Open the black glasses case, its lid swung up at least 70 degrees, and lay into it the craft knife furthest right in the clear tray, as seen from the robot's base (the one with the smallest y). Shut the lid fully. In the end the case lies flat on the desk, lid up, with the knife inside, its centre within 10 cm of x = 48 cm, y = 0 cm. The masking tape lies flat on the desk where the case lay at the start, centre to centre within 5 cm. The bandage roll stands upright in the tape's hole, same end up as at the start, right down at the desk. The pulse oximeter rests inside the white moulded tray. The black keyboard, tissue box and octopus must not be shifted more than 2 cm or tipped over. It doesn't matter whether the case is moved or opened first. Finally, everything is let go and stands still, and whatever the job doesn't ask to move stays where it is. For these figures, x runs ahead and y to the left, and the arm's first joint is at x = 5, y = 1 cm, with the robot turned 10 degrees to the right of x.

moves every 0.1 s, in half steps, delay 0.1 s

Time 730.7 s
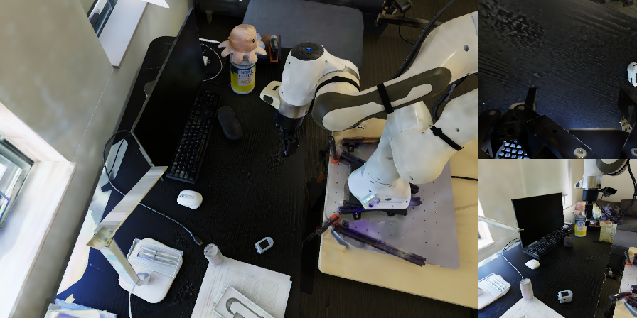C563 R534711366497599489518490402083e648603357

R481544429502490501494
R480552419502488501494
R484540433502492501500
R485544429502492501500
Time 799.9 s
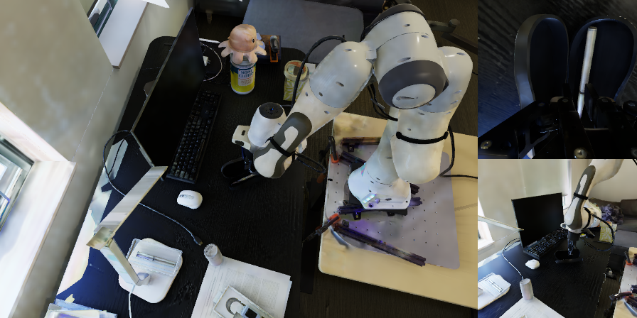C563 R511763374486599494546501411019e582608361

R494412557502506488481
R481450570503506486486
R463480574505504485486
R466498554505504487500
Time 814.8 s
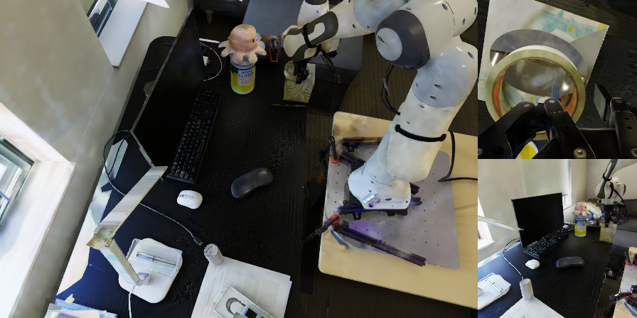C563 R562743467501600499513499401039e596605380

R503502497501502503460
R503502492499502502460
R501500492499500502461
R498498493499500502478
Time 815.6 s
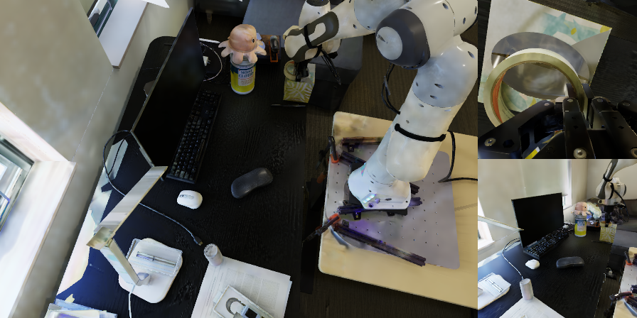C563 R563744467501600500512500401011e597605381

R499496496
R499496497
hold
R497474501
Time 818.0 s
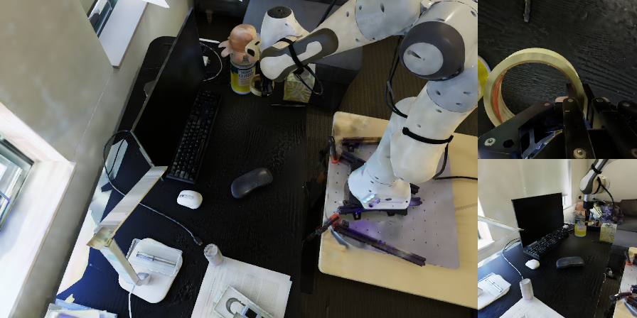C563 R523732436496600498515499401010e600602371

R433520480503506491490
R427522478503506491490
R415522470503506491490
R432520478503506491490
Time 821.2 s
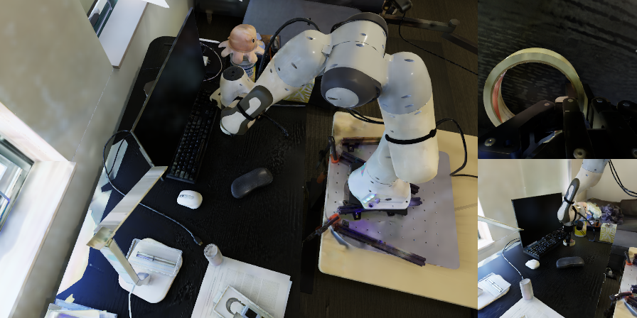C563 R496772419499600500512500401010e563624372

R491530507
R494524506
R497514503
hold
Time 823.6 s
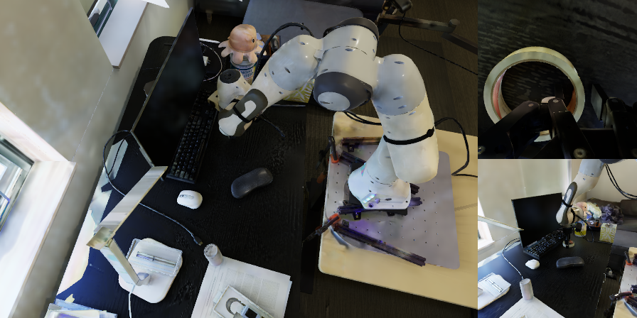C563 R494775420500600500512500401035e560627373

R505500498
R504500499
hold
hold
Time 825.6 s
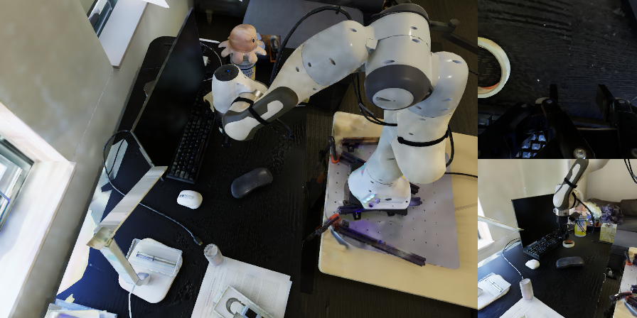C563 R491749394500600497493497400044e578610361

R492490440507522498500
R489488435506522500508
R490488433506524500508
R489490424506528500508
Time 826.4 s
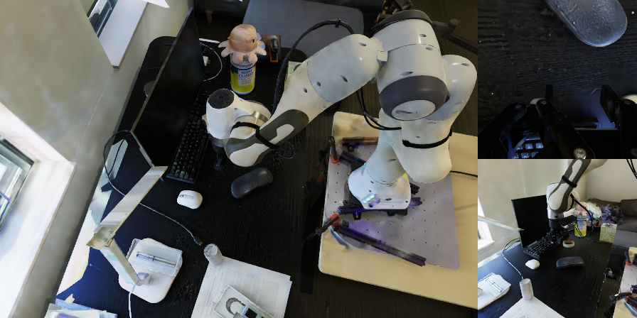C563 R489747371500600497472497404052e580609354

R488490432506522500500
R487490429506522500508
R486490427506524500508
R485490418506526500508
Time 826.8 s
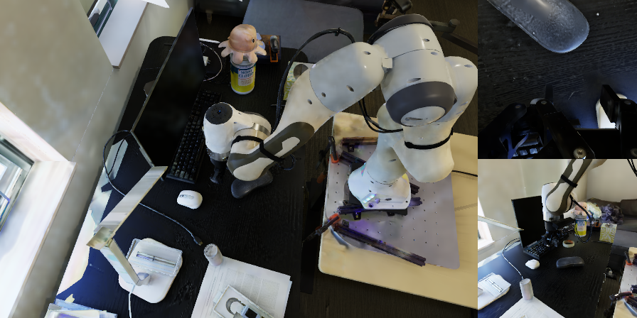C563 R488746357500600497460498408059e581609351

R484490431506522500500
R481490427506522500500
R478488426507524498500
R474488418507526498500
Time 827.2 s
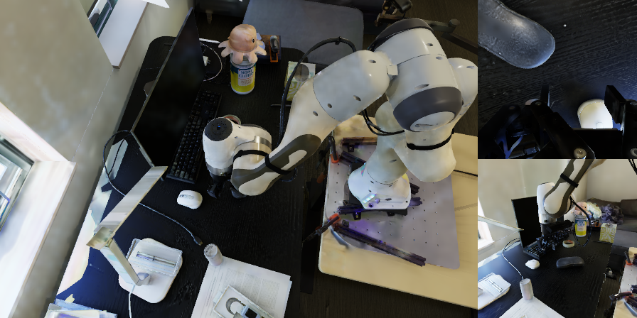C563 R488746347500600497452498412060e582608348

R474490431507522498505
R472492429507522498518
R471496426507524498518
R470498417509528499513
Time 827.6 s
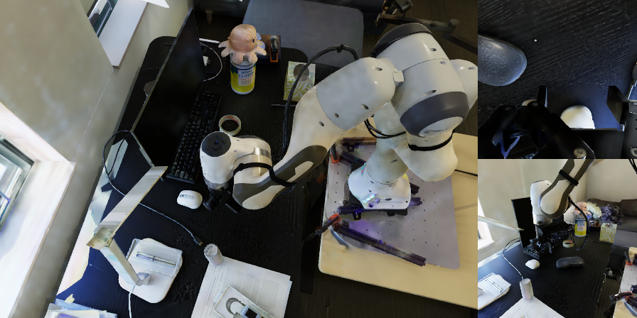C563 R487744335500600497443497418071e583609345

R470504430509522499500
R467508427509522499500
R466510424509524499500
R462510416510528497500
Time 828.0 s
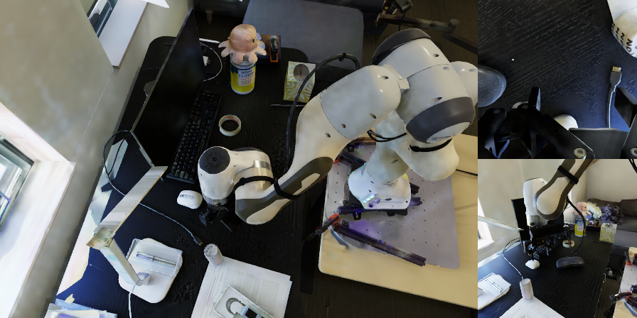C563 R486742323500600496434497425078e583609342

R464510430510522497500
R464510423509522499500
R463512425509524499500
R465512426509524499500
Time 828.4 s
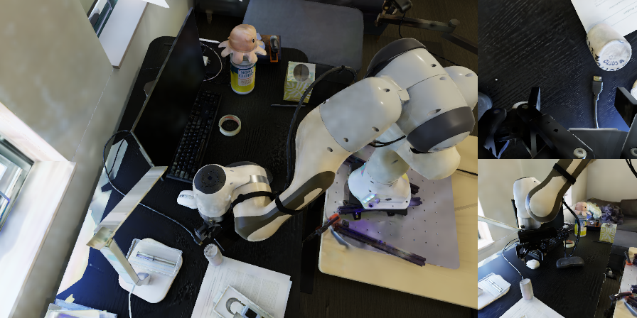C563 R484741310500600497426498433078e581611337

R465512430509522499500
R468512446509518499500
R469524461509514499500
R471532473509512499500
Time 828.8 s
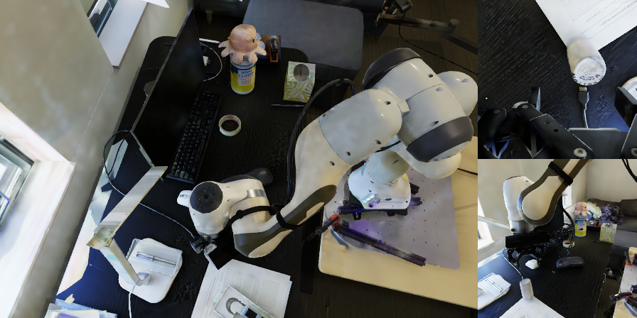C563 R483741301500600497421498438078e580613334

R473538480508510501500
R475538480506510500500
R476536479506508500500
R472532477506508502500
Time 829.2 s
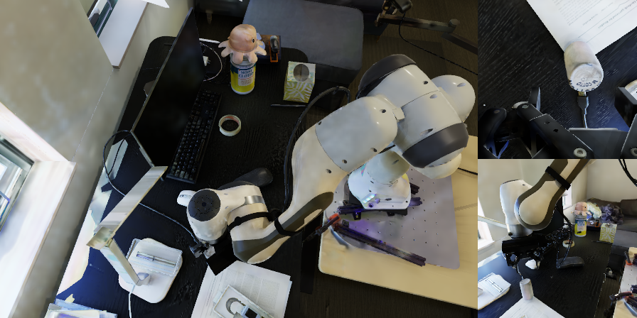C563 R483743299501600498420500441078e578614332

R473532475506508502500
R473532475506508502500
R474528478503508503500
R473524482503508503500
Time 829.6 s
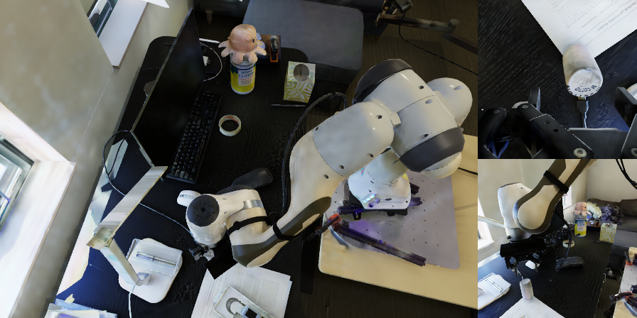C563 R483746298502600499419501442078e577616331

R474520484503506503500
R476518485503506503500
R476516485503506503500
R476516485504506501500
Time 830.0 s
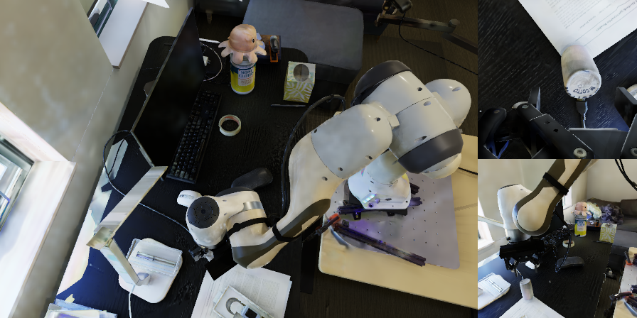C563 R482746297501600499418500442078e576616330

R479516488504504501500
R484514492
R492510497
R497502503
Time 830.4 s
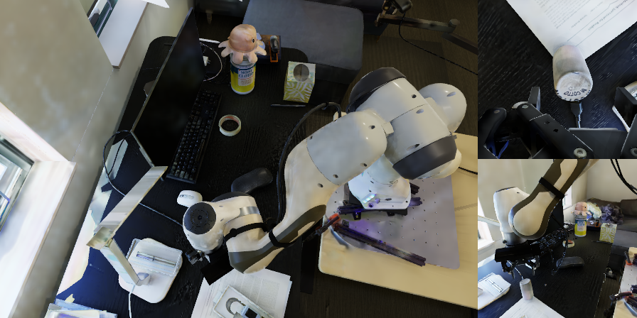C563 R480749295500600500417500444078e575619328

R501496504
R502492505
R504492506
R506492506
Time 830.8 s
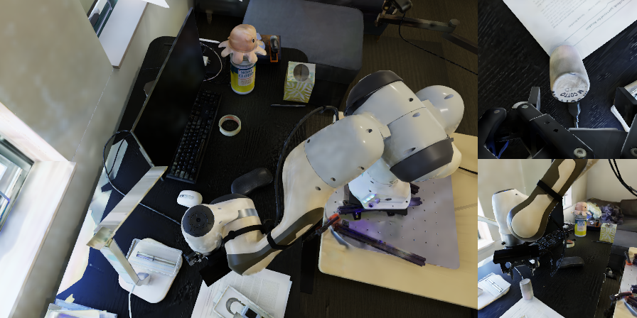C563 R479749295500600500417500444078e574620327

R506492506
R506494506
R506494506
R506494506
R506494506
R507496505
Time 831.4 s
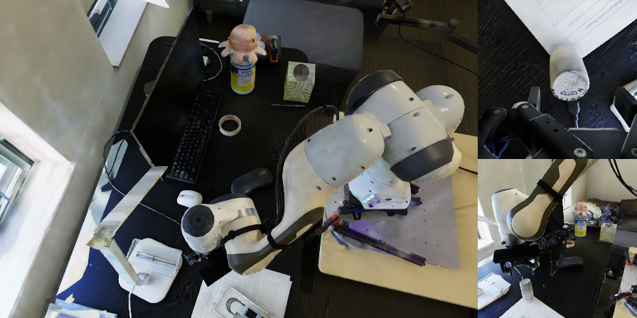C563 R479749295500600500417500444078e574619328

R508498503
R506502502
R506502502
hold
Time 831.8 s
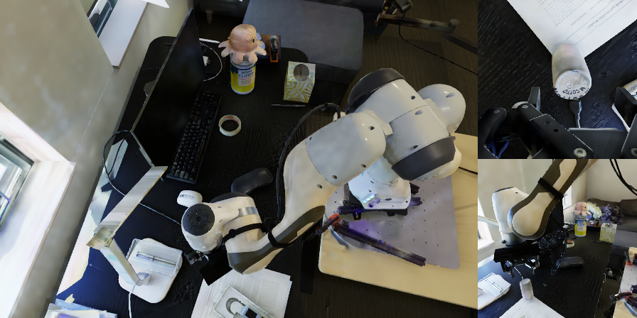C563 R479748296500600501417501444078e574619328

hold
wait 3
R497506497499494502500
R497512497499486502500
R495522496499472502500
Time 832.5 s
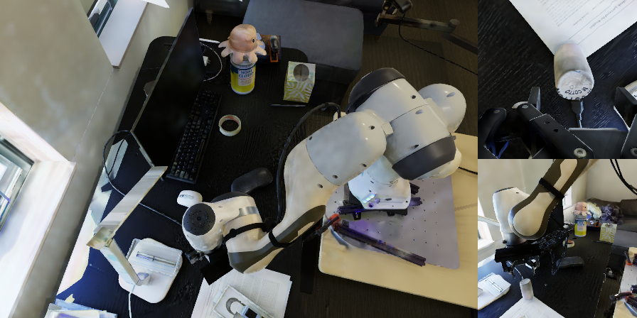C563 R480748296501600501418501443078e575619328

R495530496498460499500
R491544497498462499500
R488558498498468499500
R484574498497478501500
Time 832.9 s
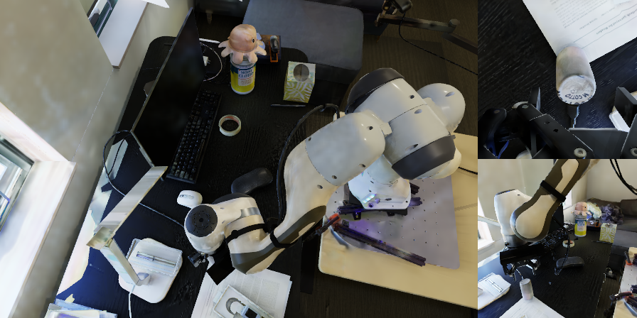C563 R481750296501600501426501432078e574619328

R484584496499486502500
R485578495500492500500
R487566495498494499500
R486546493498494499500
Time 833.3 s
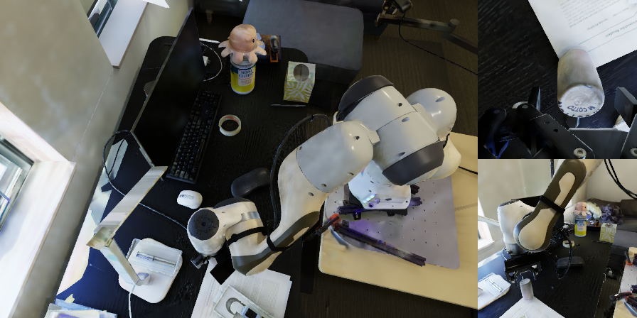C563 R481759296500600502430501429078e571622327

R481528493496494501500
R480518491496494501500
R480514491496494501500
R482514491496496501500
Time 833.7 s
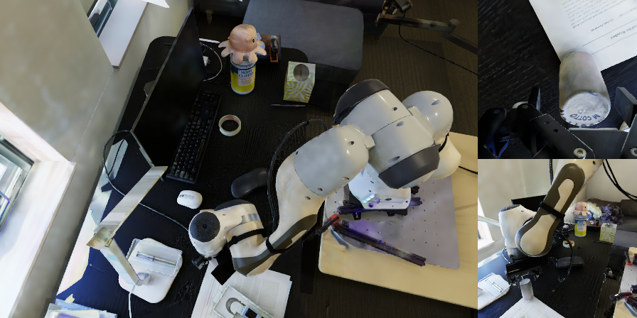C563 R481762297500600502430502428078e569624326

R482516491
R484516492496496499460
R486514493498498499460
R492512493498500499460
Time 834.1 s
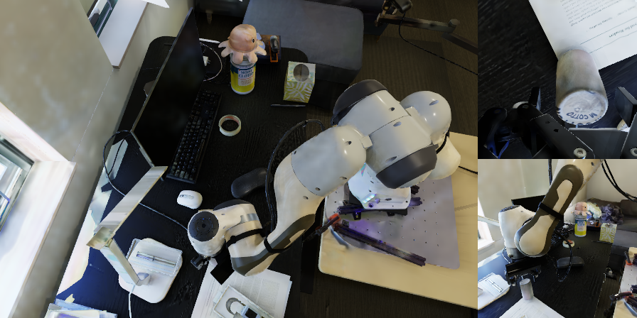C563 R479763296500600501432501427061e568625326

R496506492498500499460
R502502494498500499460
R503502497500500500460
R504502499501500498460
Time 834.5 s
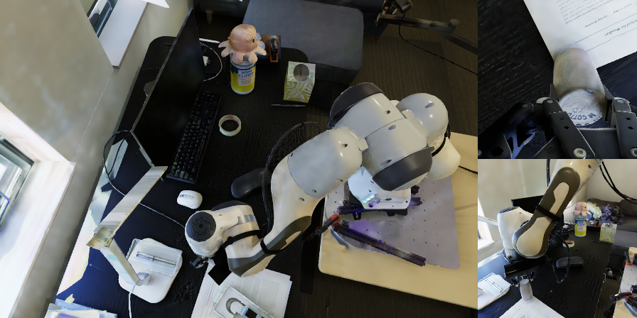C563 R478763296500600500432500427042e567626326

R504502499501500498460
R504500499
R504500499
R504500499
R504500499
R504476499
R504454499
R506412508
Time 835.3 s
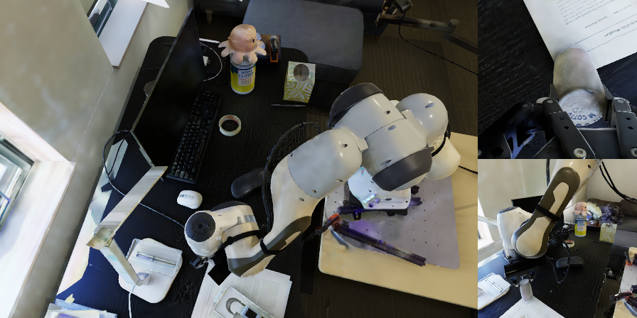C563 R479763295501600500432501427042e568626326

R506372519
R512360562
R517362602
R523402627
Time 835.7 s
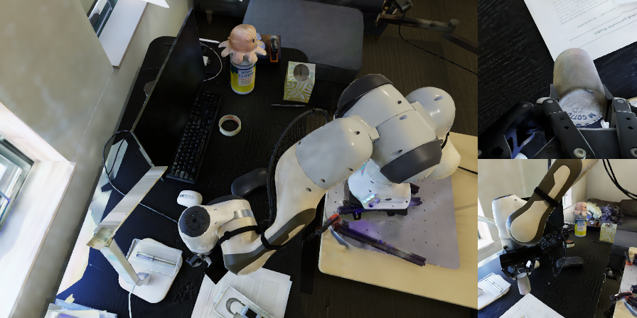C563 R477751296502600499432500427042e571621329

R530440636
R533470635
R530482600
R526484594505498504490
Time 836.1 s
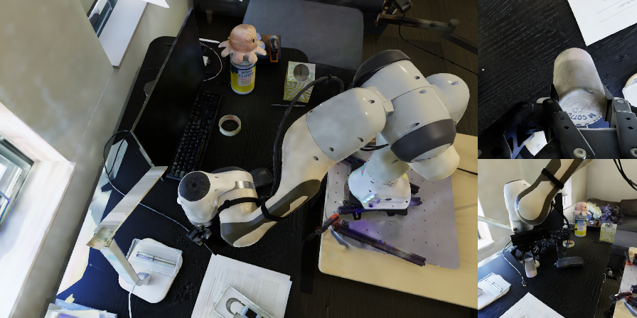C563 R479743312503600498431501427042e576615336

R521482595504498506490
R522480605504498508490
R519478590504498508490
R521476595504498506490
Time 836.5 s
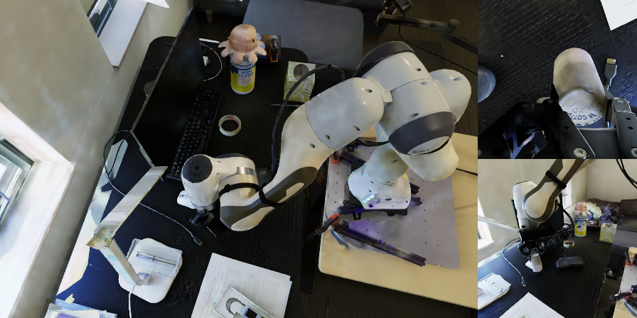C563 R480744324503600499431501427042e577613339

R523476595504498506490
R524478606504498506490
R521478588504498506490
R523478591502498505490
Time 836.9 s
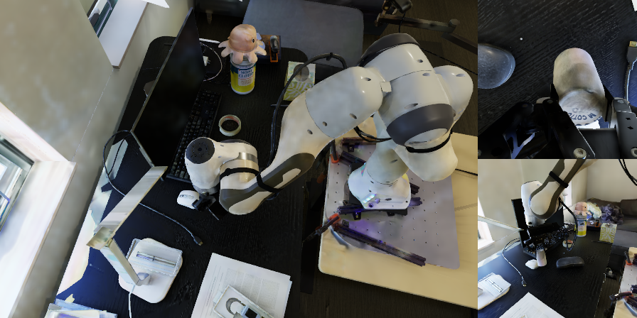C563 R481744335503600499431501428042e577612343

R524478594502498505490
R524478604502498505490
R523478585502498505490
R522478587502498507490
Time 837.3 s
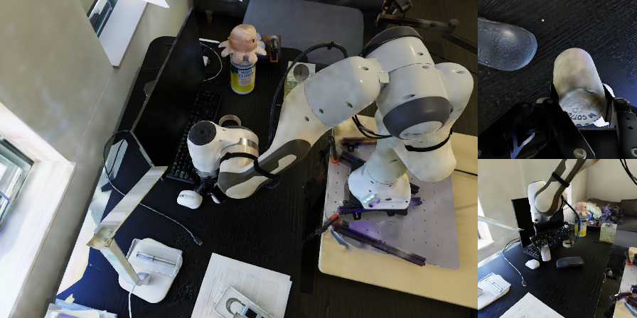C563 R481744348503600499431501427042e578611346

R523478589502498507490
R524478598502498507490
R525478579502498505490
R524478581
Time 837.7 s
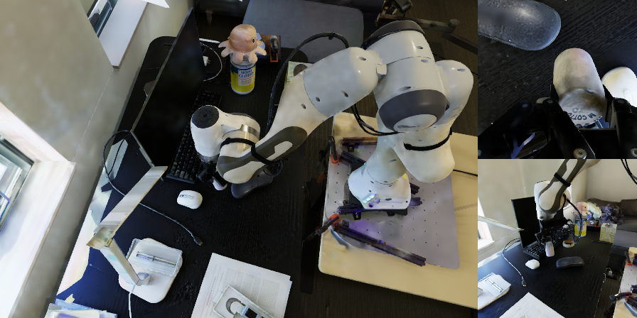C563 R482744360503600499432501427042e578611350

R524480583
R526480594
R524480576
R524482581
